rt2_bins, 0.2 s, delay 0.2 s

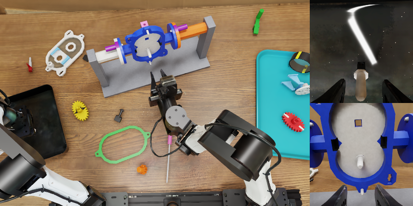R 387 46 158, 96 28 4, 28 -96 -5, 31. L 248 483 53, 0 -1 -100, 95 30 0, 39. Camera 30 42 908, 33 2 -94, -2 -100 -2

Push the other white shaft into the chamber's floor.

0 128 128 128 128 128 128 170 128 128 128 128 128 128 161
